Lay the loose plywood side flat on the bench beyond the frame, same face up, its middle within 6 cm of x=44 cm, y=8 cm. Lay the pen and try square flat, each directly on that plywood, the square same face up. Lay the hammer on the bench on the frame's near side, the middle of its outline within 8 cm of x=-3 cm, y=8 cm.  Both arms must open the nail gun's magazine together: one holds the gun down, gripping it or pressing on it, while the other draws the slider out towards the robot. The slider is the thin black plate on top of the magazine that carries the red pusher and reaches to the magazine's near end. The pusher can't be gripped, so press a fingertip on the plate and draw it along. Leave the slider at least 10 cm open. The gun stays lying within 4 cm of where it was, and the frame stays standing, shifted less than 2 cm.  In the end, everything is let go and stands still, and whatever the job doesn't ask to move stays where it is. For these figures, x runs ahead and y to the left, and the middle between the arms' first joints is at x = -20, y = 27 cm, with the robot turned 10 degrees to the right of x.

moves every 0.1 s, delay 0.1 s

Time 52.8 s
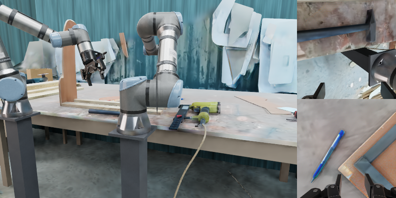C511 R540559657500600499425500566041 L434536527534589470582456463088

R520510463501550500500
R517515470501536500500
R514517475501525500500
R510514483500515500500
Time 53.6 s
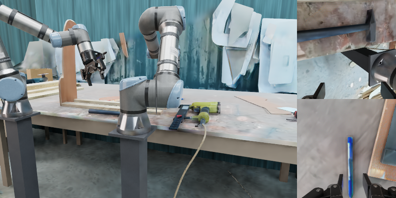C511 R547565644500600499467501594036 L434536527534589470582456463088

R501499499
R501498500
R501498500
R501498500
hold
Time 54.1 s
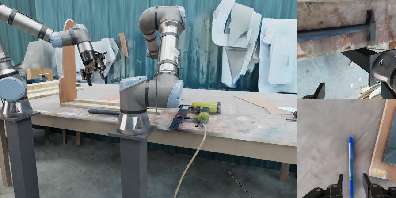C511 R547565644500600500468500595036 L434536527534589470582456463088

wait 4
R499503500
R499507500
R499514499
R498521499500499500500
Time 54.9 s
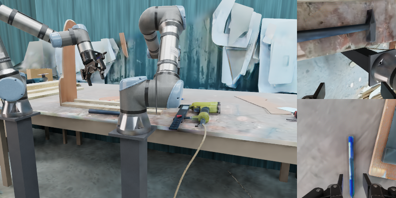C511 R547565644500600500468500595036 L434536527534589470582456463088

R498528498
R498531498
R498532499
R498532499
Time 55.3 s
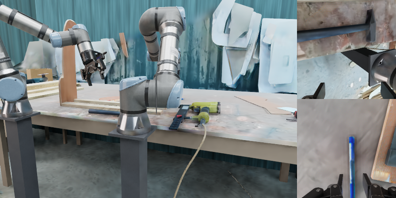C511 R547570644500600500467500595036 L434536527534589470582456463088

R498529500
R499527500
R499521500
R499516500
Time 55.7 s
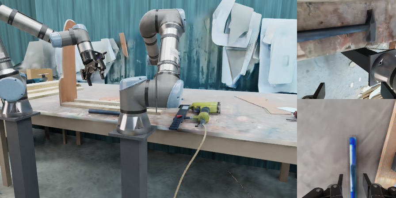C511 R547577644500600500467500594036 L434536527534589470582456463088

R499511499
R499508499
R499505499500499500464
R499504500500499500464
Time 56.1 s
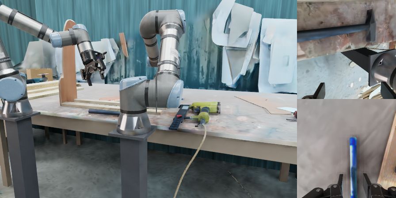C511 R547579644500600500467500594036 L434536527534589470582456463088

R499504500499499500464
R499503500
R499502500499500500473
R499501500500500500488
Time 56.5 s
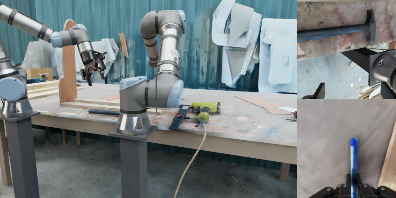C511 R547580643500600500467500594010 L434536527534589470582456463088

R499500500500500500492
R499500500500500500492
R500500500500500500492
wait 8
R500495500
R500489500
R497475501
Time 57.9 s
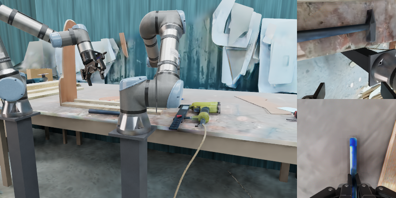C511 R547580643500600499466501594008 L434536527534589470582456463088

R494461503
R482450510501501500492
R471444515501502500492
R450450525501503500492
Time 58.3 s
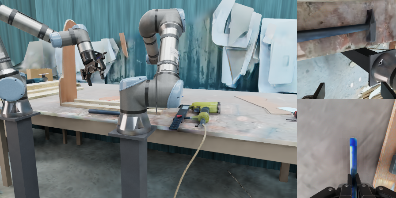C511 R545573644500600499466501594008 L434536527534589470582456463088

R433456533501505500492
R416466541501506500492
R405474547501506500492
R400483549501506500492
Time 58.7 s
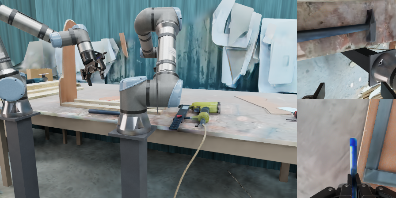C511 R528562653500600500470500595008 L434536527534589470582456463088

R399491548500506500492
R410504543500505500492
R422515537500505500492
R442528527500504500492
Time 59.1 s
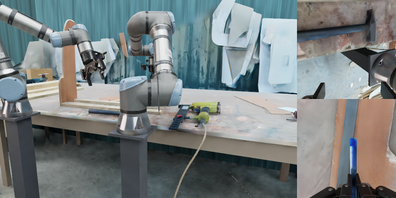C511 R505561664500600500474501597008 L434536527534589470582456463088

R459538519
R475540512
R486538507
R493531504
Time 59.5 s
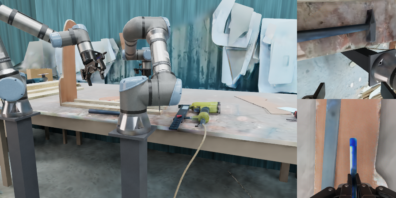C511 R496569668500600499476501597008 L434536527534589470582456463088

R497525501
R499516501
R500510500
R500505500
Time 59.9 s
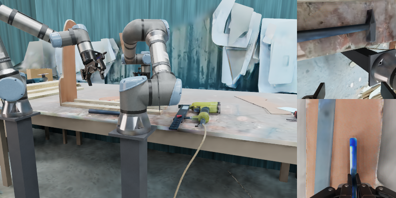C511 R494576669500600499477501597008 L434536527534589470582456463088

R500503500
hold
hold
hold
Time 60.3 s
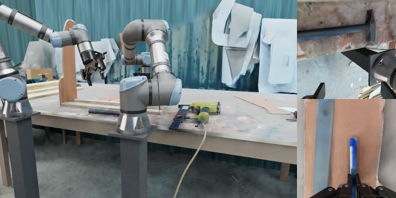C511 R494577669500600499477501597008 L434536527534589470582456463088

R501499500500500500520
R501499500500500500520
R500499500500500500520
R500499500500500500520
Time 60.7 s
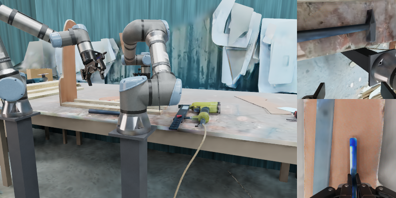C511 R494577669500600500477500597011 L434536527534589470582456463088

R500495500500500500516
R500491500
R500478500
R500465501
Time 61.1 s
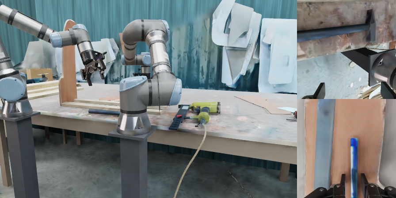C511 R494576669500600499477501597028 L434536527534589470582456463088

R500448501501500500519
R500435501501500500519
R500425501501500500540
R500418501501500500540
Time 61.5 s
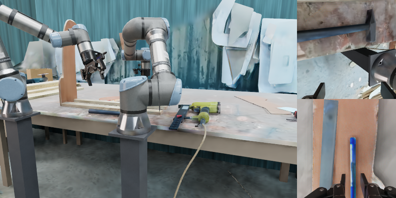C511 R494566669500600499477501597032 L434536527534589470582456463088

R500424501501500500540
R500432500501500500540
R500449500500500500532
R500464500500500500519
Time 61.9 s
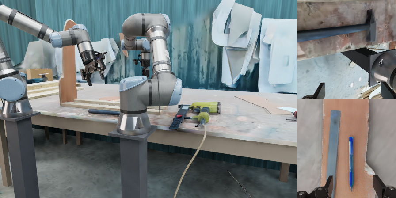C511 R494549669500600499477501597070 L434536527534589470582456463088

R500477500500500500516
R500486501501500500507
R500491501
R500494501
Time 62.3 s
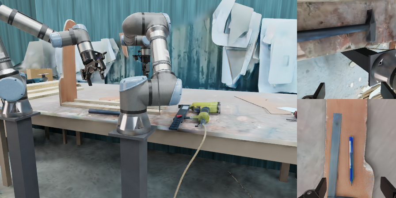C511 R494543669500600499477501597087 L434536527534589470582456463088

R500496501
R500496501
R500497500
hold
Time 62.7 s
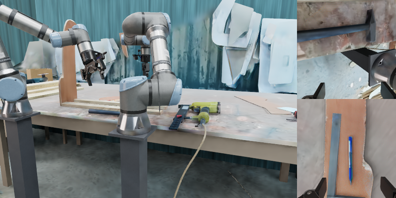C511 R494542669500600500477500597087 L434536527534589470582456463088

hold
hold
hold
hold
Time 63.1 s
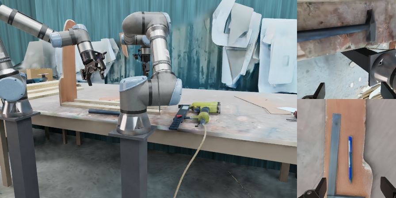C511 R494541669500600500477500597087 L434536527534589470582456463088

hold
hold
hold
hold
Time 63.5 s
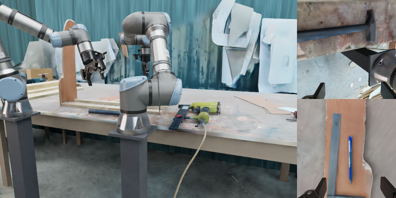C511 R494541669500600500477500597087 L434536527534589470582456463088

hold
hold
hold
hold
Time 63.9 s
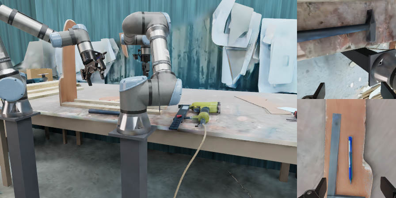C511 R494541669500600500477500597087 L434536527534589470582456463088

hold
hold
hold
hold
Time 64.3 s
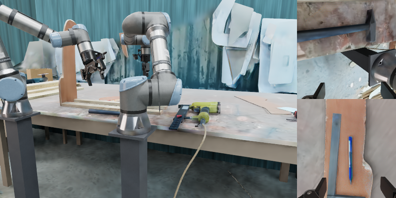C511 R494541669500600500477500597087 L434536527534589470582456463088

done
